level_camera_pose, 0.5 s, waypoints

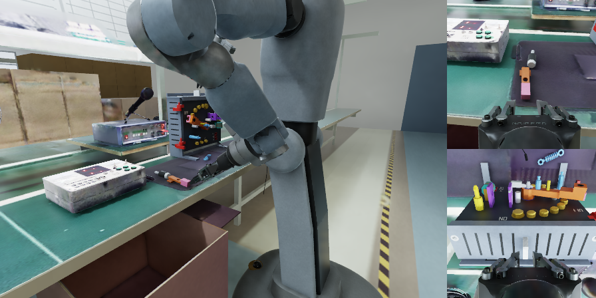R -118 -25 1198, -42 86 29, -56 0 -83, 22. L -91 282 717, -70 59 41, 50 -2 87, 38. Camera 309, 0 24 97, 100 0 0
R470494550458586529444500417022 L477570429430559541550498587038

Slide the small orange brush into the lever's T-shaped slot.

R470494550458586529444500417023 L472572433430559541550499587038
